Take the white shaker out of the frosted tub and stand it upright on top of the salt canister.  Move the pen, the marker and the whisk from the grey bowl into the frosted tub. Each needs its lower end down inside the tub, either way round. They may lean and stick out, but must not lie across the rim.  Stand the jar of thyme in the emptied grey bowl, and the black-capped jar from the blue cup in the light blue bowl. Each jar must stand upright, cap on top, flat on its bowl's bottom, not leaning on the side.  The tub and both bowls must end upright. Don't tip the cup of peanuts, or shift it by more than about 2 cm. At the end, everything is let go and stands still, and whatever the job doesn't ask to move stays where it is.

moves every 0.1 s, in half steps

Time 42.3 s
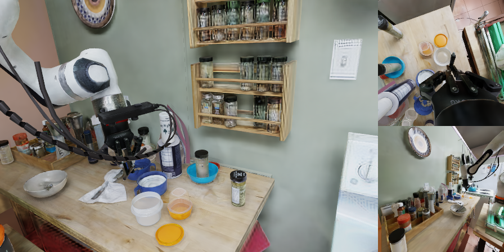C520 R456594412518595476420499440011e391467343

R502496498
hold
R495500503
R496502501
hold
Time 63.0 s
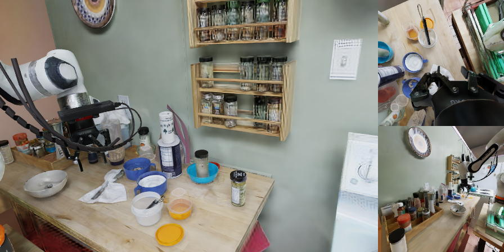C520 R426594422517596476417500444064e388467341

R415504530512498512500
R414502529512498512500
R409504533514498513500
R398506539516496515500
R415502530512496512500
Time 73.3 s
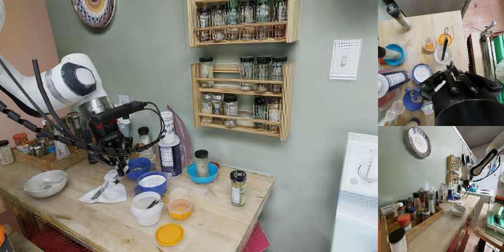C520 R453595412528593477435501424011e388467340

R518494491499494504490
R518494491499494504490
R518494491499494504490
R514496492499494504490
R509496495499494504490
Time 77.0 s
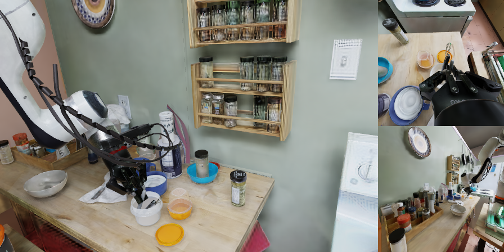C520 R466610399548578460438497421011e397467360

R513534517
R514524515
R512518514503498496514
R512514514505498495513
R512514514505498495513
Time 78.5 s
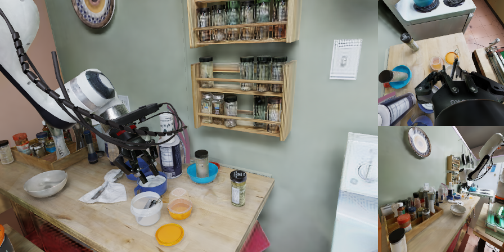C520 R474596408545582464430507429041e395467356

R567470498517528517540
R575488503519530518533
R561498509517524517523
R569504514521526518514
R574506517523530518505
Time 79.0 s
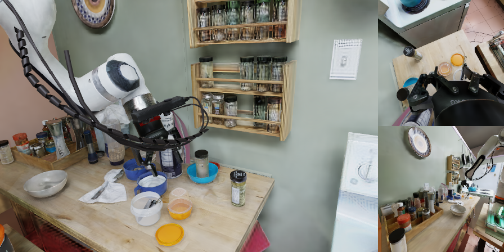C520 R488593408533589468417511445078e399467358

R560504517520524516500
R568502516522524516500
R573502521525528517500
R558500518522522516500
R568498518522524516500
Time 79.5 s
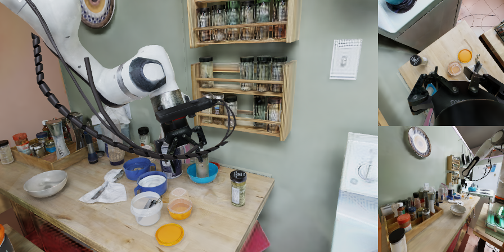C520 R501594410521595476407511464078e406470364

R573498521523526516500
R559498521522520514500
R569498522522522514500
R575500524524524514500
R563498523522520514500
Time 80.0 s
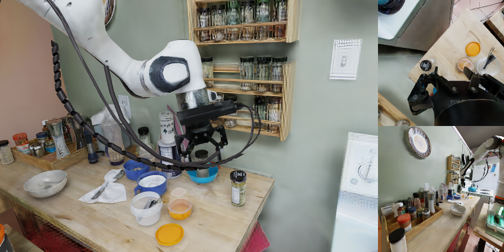C520 R514594412512598487402509483078e414473370

R571500521522520514500
R573504523522522516500
R569504524522520516500
R563508523518516513500
R553512524514510513500
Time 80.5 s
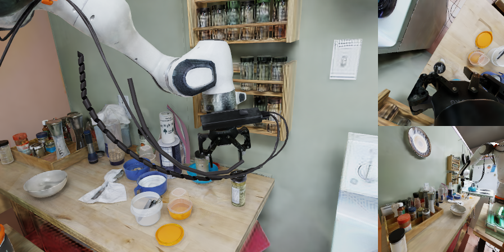C520 R528596413506600497400506500078e424479375

R538512525512506512500
R528508527512502510500
R522504526510500510500
R514500525510498510500
R510496522509498508500
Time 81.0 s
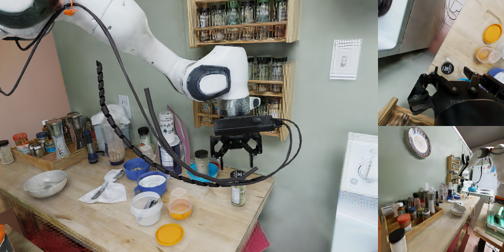C520 R535599415504600500400504506078e430484379

R508496522509498508500
R506494521509498508500
R504496521511498508500
R501492518509496508500
R495490517507494507500
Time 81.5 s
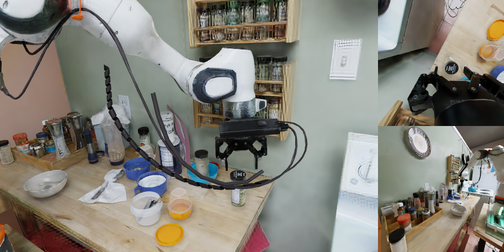C520 R539601415503600502400503509078e433486379

R491488517507494507500
R486486520507492507500
R485486518507492507500
R485486518507492507500
R487486514505494505500
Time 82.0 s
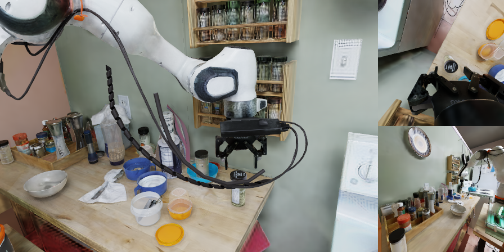C520 R538600417501600504400501508078e433486380

R492490509504496503500
R493494503
R494496501
R494496499
R496496499
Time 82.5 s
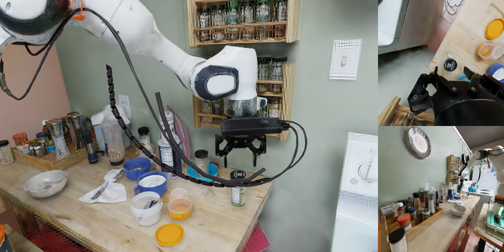C520 R538599418500600505400500506078e433486380

R496496499
R496498499
R496498499
R496500497
R494502497
R496502497
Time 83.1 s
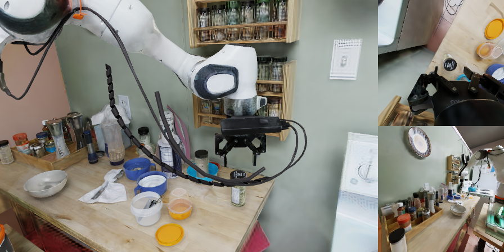C520 R538599418500600505400500506078e433486379

R496502499
hold
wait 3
R504500499
R504500499
R504522501500502500492
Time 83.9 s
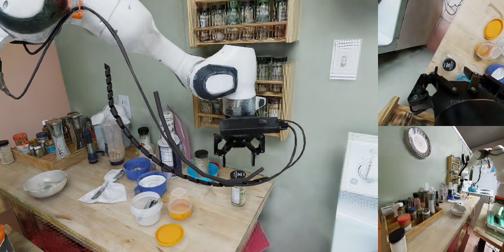C520 R537599418500600505400499506077e433486379

R506540503500502500492
R506550503500502498494
R509556506
R511556508
R510550510
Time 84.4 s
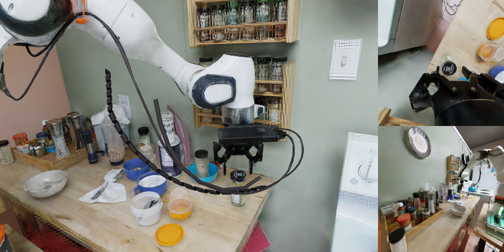C520 R536605417500600505400499507069e434487380

R512538510
R513532508
R513530508
R513530508
R513526508
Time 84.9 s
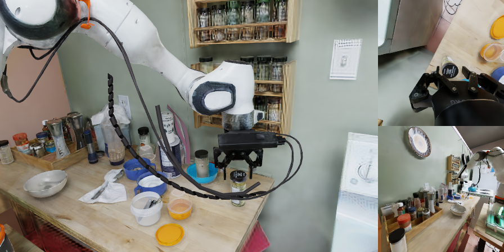C520 R536609417500600504400500507069e435489382

R511528506
R511528506
R511524506
R511520506
R513516506502498500460
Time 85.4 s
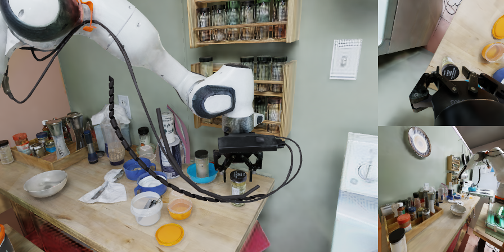C520 R536611417500600504400500507068e436489382

R513514506502498500460
R513512506502498500460
R513508504502498500460
R509506504500498500460
R506506501500498500460
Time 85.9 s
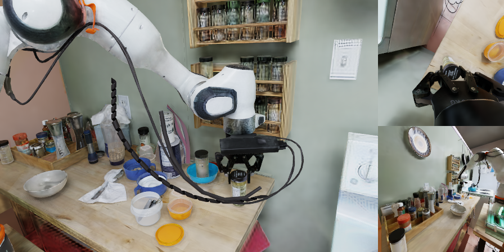C520 R537612418500600506400500507050e437490382

R502506500500500500460
R500506500
R498506500
R498506500
R498506500
R498506500
R498506500
R498506500
R498476500
R498448500
R487406502
R473368501
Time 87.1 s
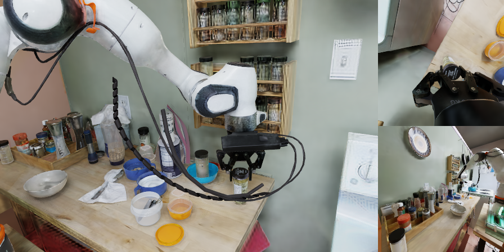C520 R539609420501600507400500506050e436490382

R443364502
R416376501
R394398501494502501490
R406434493493504503490
R398456492493504503490
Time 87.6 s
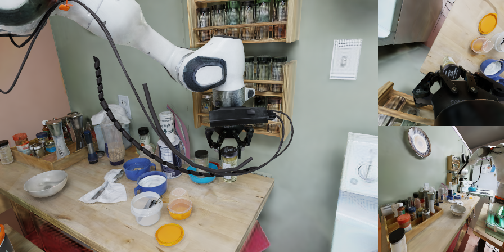C520 R530593424501600508400500504050e427481377

R392470489494506501490
R382474489494506501490
R404472491496504499490
R401472495
R399472496497504495490
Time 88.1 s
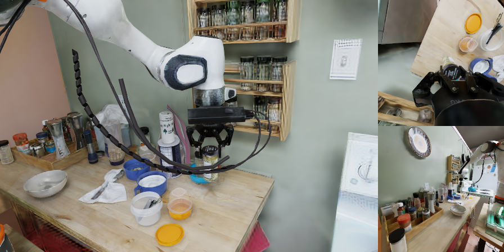C520 R515593426498600506400498504050e419476374

R389476498497506495490
R407476496499504496490
R403476497499504496490
R401476495499504496490
R391478497499504496490
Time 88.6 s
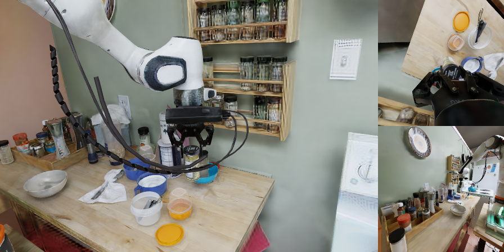C520 R501593429498600506400497504050e412472370

R409478496499504494490
R407478498499504494490
R403478497499504494490
R392478499499506496490
R412478494499504496490
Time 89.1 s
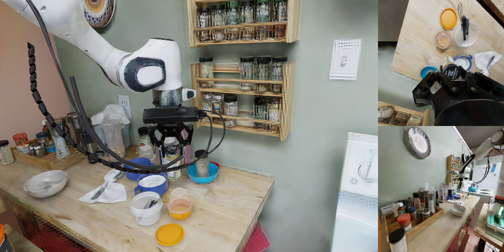C520 R486593432497600505400497505050e405469365

R409478496499504494490
R407480496499504494490
R397482498501504494490
R416482495501504494490
R412482494501504494490
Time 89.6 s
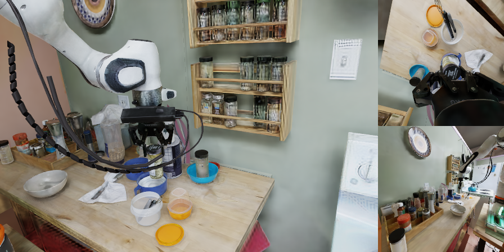C520 R471593435497600505400497504050e399468360

R410482494499504494490
R399482496499504494490
R418482493499504494490
R416482495501504494490
R414484495501504494490
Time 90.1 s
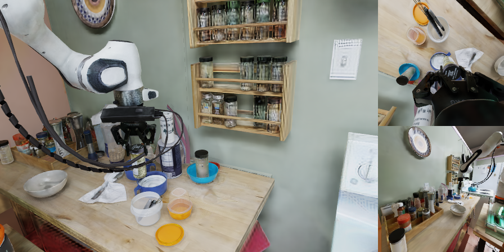C520 R457593437497600505400497504050e394467356

R403484497501504494490
R422486494501504494490
R418484495501504494490
R413484497501506494490
R403486499503506494490
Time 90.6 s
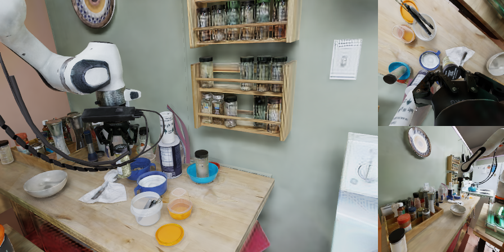C520 R443593440498600504400498504050e389466352

R419486496503506494490
R418486495503506496490
R413486497503506496490
R402488501503506496490
R421488498503506496490
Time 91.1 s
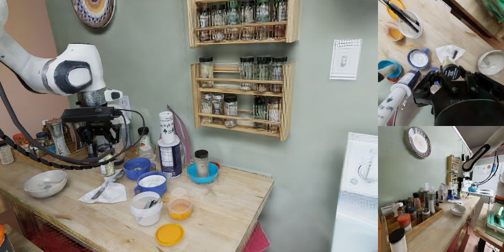C520 R428593443499600503400499504050e385466349

R419488498505506497490
R417488497504506499490
R407488500504506499490
R423488497503506496490
R421488496503506496490
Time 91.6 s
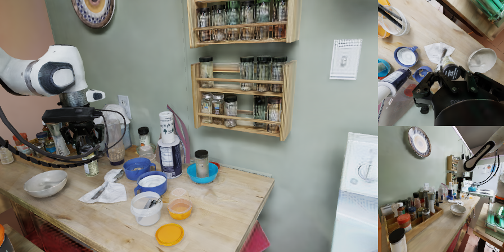C520 R413593446499600504400499504050e383467347

R419488498503506496490
R409488500504506499490
R428488495503506496490
R427488497503506496490
R425488497503508496490
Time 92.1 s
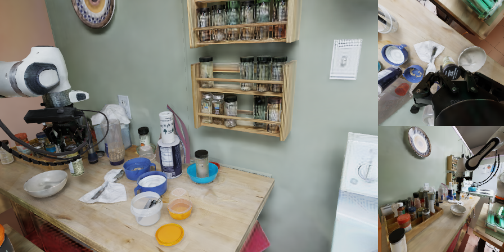C520 R399593448499600504400499503050e381467346

R413488501504508499490
R431488500505506497490
R428490503503506496490
R426492505503506496490
R419494508502506498490
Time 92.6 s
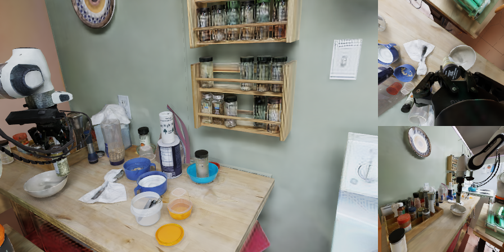C520 R385593450500600504400500504050e380467346

R432496508502506498490
R442504508502506500490
R454510506502506500490
R460514505500506500490
R465514504500506498490
